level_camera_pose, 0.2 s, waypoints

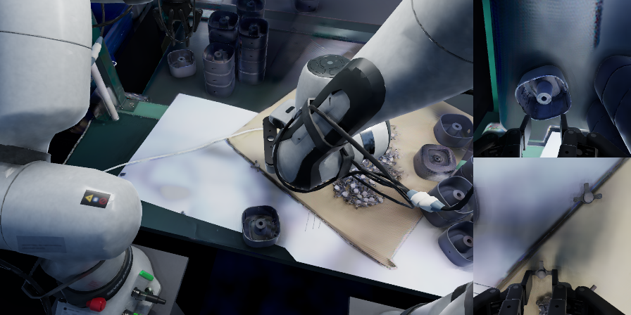R 144 705 406, 0 100 -1, 0 1 100, 28. L -166 636 834, -2 95 -31, 99 -2 -10, 38. Camera 725, 0 83 56, 100 0 0
R536676352500600499500501600028 L458659458498595469599498490038

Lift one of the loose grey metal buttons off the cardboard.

R536678351500600500500500600027 L459639451497595468599500490038
